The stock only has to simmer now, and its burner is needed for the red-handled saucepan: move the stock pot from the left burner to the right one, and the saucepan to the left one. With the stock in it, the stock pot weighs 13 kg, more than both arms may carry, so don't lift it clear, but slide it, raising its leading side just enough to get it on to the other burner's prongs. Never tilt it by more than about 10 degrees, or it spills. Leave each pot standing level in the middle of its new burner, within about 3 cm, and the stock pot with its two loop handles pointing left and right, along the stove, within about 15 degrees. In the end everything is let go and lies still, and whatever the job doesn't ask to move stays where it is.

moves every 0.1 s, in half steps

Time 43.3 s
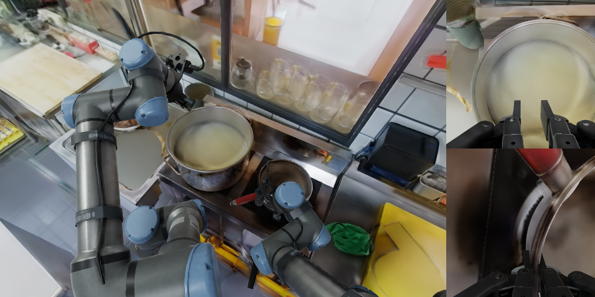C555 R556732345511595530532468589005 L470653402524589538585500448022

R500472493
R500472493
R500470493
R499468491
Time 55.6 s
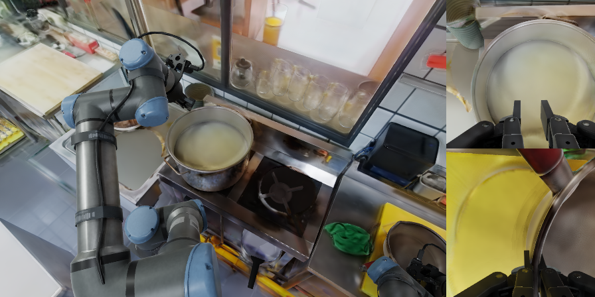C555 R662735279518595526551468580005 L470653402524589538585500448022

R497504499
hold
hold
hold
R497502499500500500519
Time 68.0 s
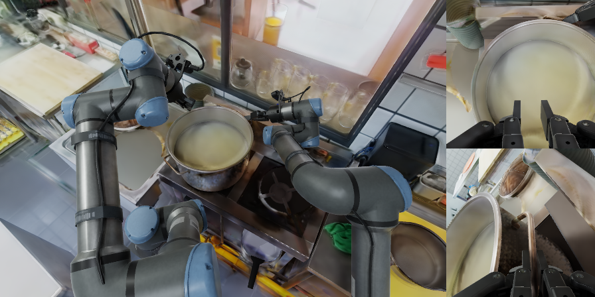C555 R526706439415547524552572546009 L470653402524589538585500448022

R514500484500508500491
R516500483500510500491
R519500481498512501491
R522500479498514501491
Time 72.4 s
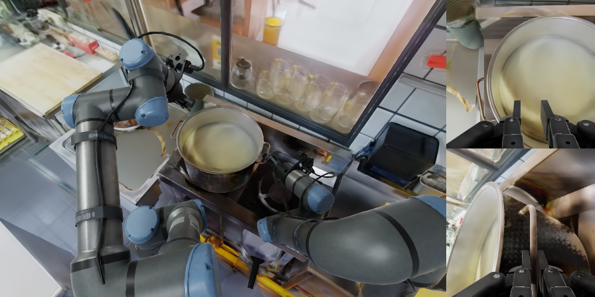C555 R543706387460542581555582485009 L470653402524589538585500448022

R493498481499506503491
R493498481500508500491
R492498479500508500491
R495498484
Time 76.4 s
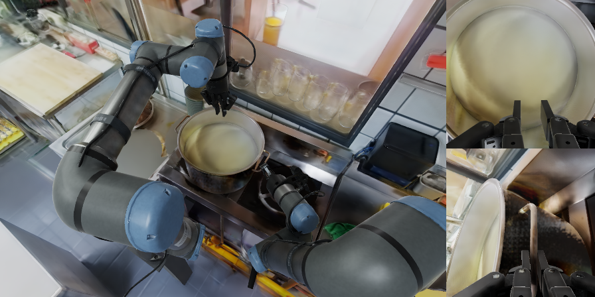C555 R539706377473542587551583476009 L503666405507600496589492455022

L659582472472500543500
L661588456482502547500
L657590445489504547500
L646588435497504544500
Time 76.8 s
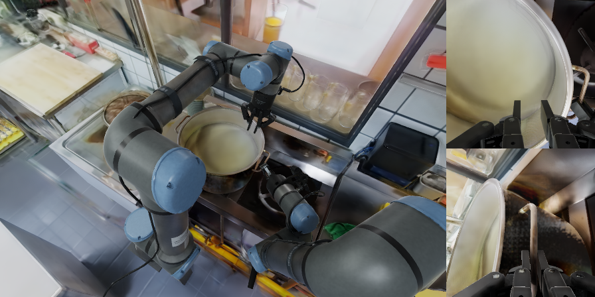C555 R539706377473542587551583476009 L532682397478596484588513454022

L628584433501506539500
L605574435507506534500
L578556447506506525500
L547534466505504516500
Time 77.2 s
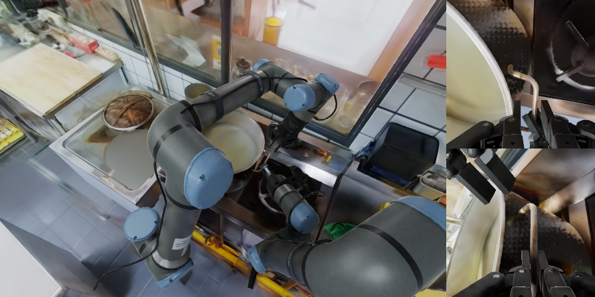C555 R539706377473542587551583476009 L549694387460591488583530452022

L519516486501502506500
L505504497
hold
hold
hold
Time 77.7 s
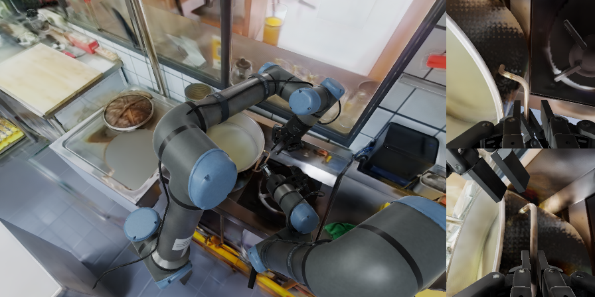C555 R539706377473542587551583476009 L552695385457590489581532452022

R500498500500502500514 L493510497
R500498500500502500511 L488520496
R500498500500502500511 L482528494
L483524496
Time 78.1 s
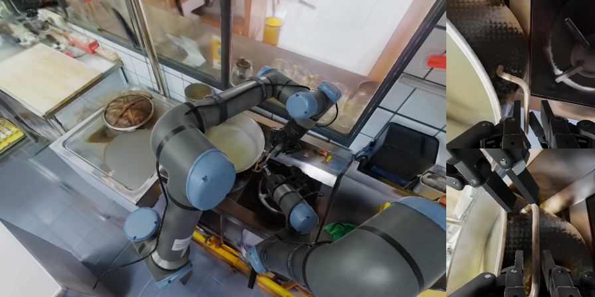C555 R539706377474542587551583476021 L550699384458590489581532452022

L486522497
L487518498
L489518497
L489516497
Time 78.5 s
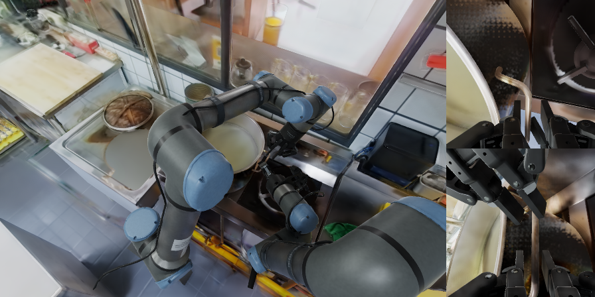C555 R539706377474542587551583476020 L548703383458590489581532452022

L490516499
L490514499
L491512501
L493510500
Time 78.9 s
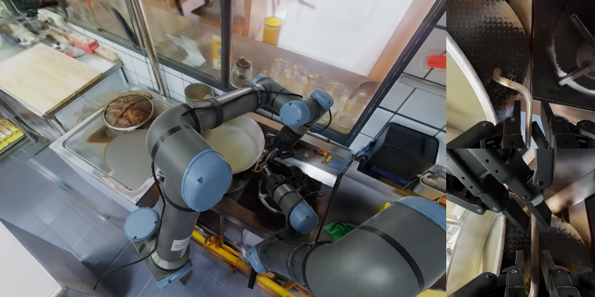C555 R539706377474542587551583475020 L546705383458590489581532452022

L493508500
L494508499
L494508499
L496508500
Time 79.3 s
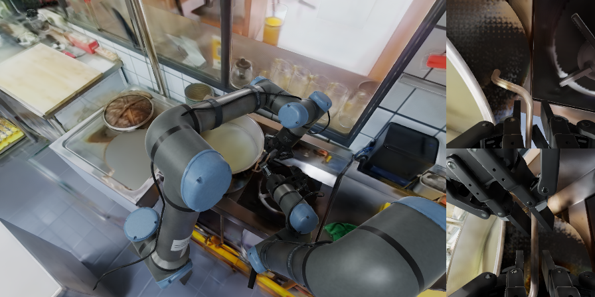C555 R539706377474542587551583475020 L545707382458590489581532452022

L493508500
L494506501
L496504500
L496504500
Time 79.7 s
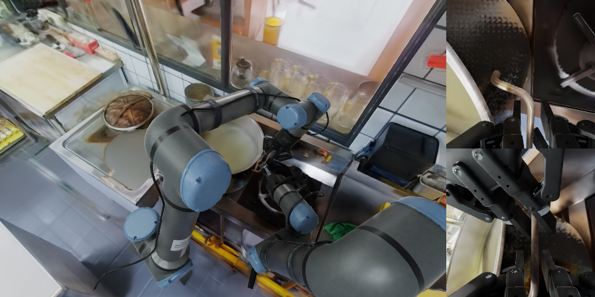C555 R539706377474542587551583475020 L545708382458590489581532452022

L496504500
L496502500
R501502502500502500500
R502502503500504500500
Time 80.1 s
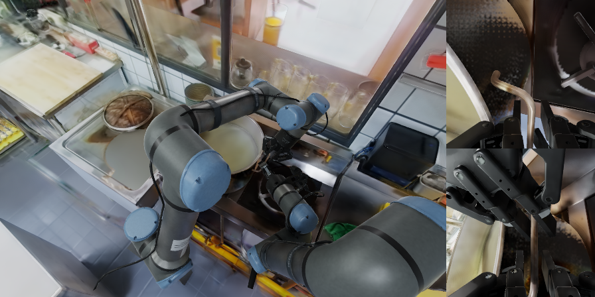C555 R539706377475542587551582475020 L544709382458590489581532452022

R501502506500506500500
R501500506501508502500
R501502506501508502500
R501500506500508500500
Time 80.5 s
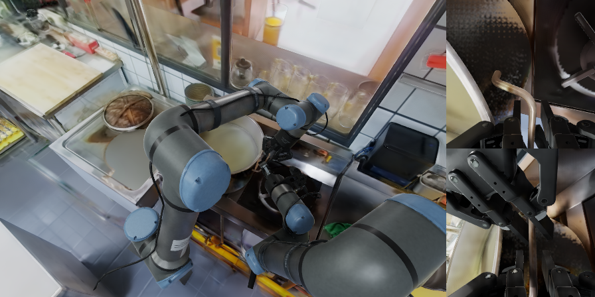C555 R540707378479542588549583473020 L544709382458590489581532452022

R501500506500506500500
R500498504500506500500
hold
hold
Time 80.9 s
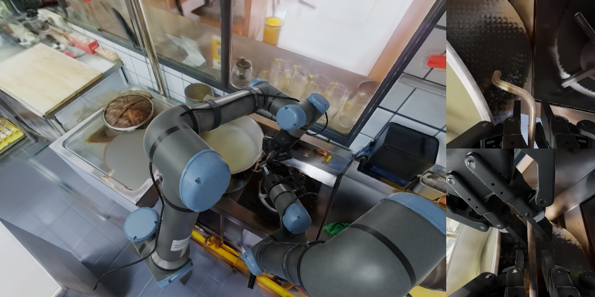C555 R540707378481542589548583471020 L544709382458590489581532452022

hold
hold
R500498500500500500479 L502500499500502500478
R500498500500500500479 L501500497500502500478
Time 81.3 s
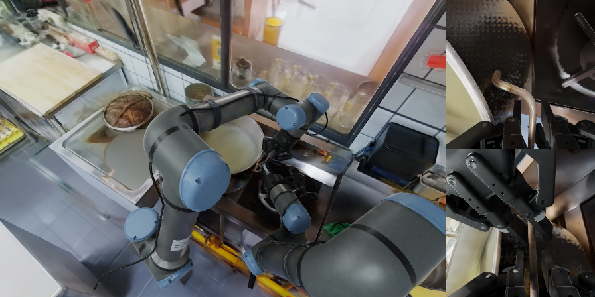C555 R540707378481542589548583471015 L544709382458590489581532451016

R500500500500500500480 L501500497500500500479
R500500500500500500491 L499500498500500500492
R500500500500500500491 L499500498500500500492
R500500500500500500490 L499500498500500500492
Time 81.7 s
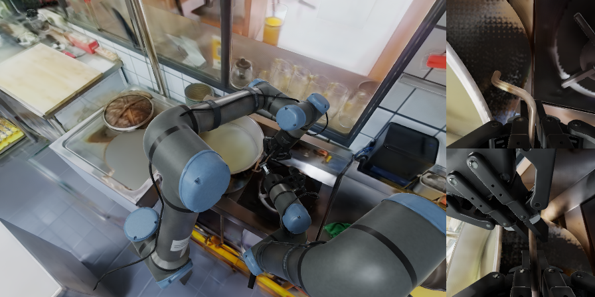C555 R540707378481542589548583471009 L544709382458590489581532451009

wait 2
R500498500
R500496500 L500500500
hold
R501496502
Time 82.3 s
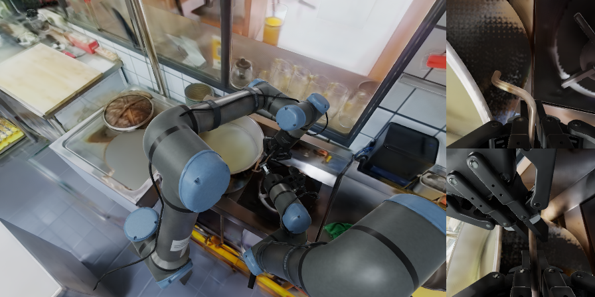C555 R540707378481542589549582471009 L544709382458590489581532452009

R501494502
R501492502
R501490502
R502488503
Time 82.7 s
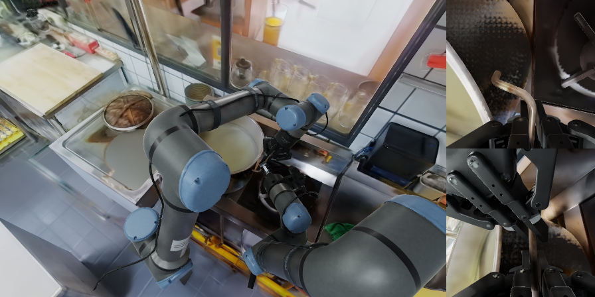C555 R540707378481543588549582470009 L544709382458590489581532451009

R502488503
R502488503
R502488503
R502488503
R502488503
R502488503
R502488503
R502488503
R502488503
R502488503
R502488503
R502488503
R502488503
R502488503
R504488502 L502498499
R504488502
R506486501 L503498498
R506486501 L503498498
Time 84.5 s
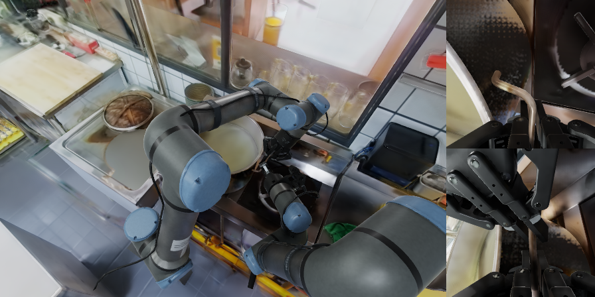C555 R540706378481543588549582470009 L544708382458590489581533451009

R507486500 L506498499
R507486500 L505498497
R509488499 L507498496
R508488497 L507498496
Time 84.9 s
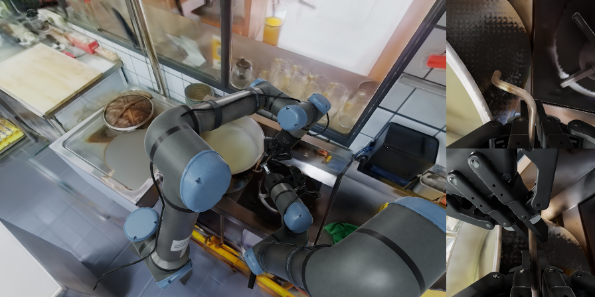C555 R540706378481543588549582470009 L545708382457590489581533451009

R509486499 L507498496
R509486499 L508498495
R511486498 L510498496
R512488497 L511498495
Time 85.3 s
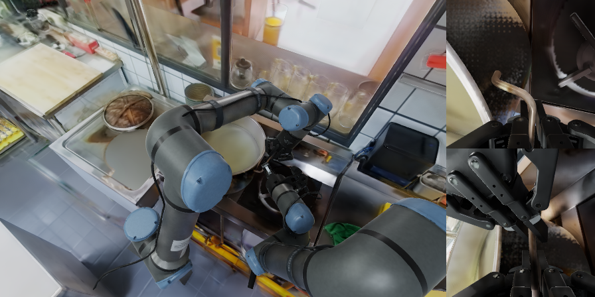C555 R542706377481544588549582470009 L546708382457590489581533451009

R512488497 L510498494
R512486497 L511498495
R511488495 L513498494
R514488496 L515498493
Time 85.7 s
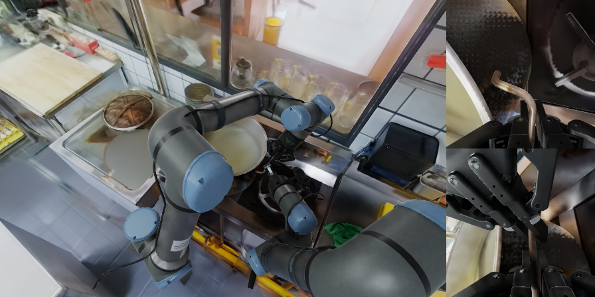C555 R543706376481544588549582470009 L548708381457590489581533451009

R513486494 L514498492
R516486495 L515498493
R515486493 L515498493
R514486496 L515498493
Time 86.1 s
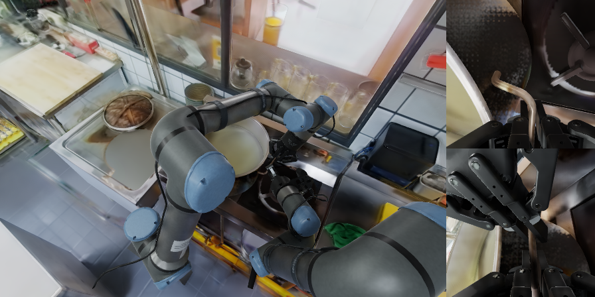C555 R546706375481544588549582470009 L550708380457590489581533451009

R513486494 L515496493
R514486496 L515496493
R513486494 L515496493
R513486494 L515498493
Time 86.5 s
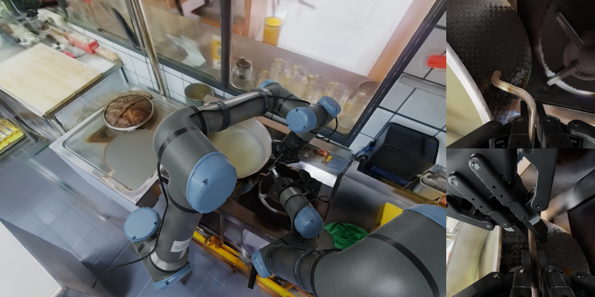C555 R547706374481544588549582470009 L552708379457590489581533451009

R513486494 L515498493
R514486496 L515498493
R514486496504498502491 L515496493
R513486494 L515496493
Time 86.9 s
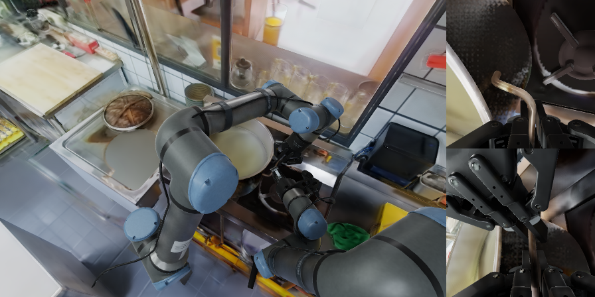C555 R550706373481544588549582470009 L554708377457590489581533451009

R515486493 L516496492
R513486494 L515496493
R513486494 L515496493
R513486494 L515496493
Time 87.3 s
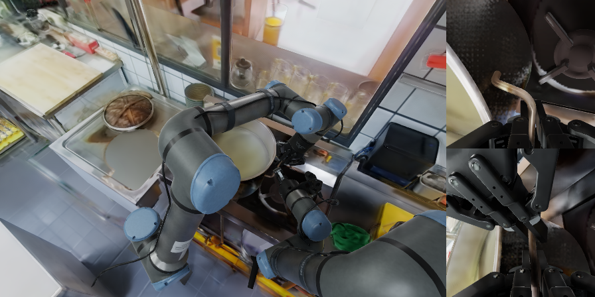C555 R552706372481544588549582470009 L556708376457590489581533451009

R515486493 L515496493500498500492
R514486496 L516496495
R514486496 L516494495
R513486494 L516494495
